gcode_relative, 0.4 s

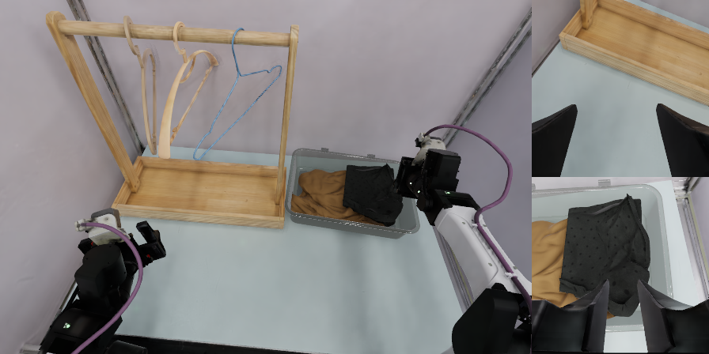R 489 -346 221, 84 -11 -52, -12 -99 0, 33. L 252 336 217, 91 29 -29, 34 -92 17, 88. Camera -45 21 828, 65 3 -76, 8 -100 3

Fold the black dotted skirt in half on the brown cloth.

M2
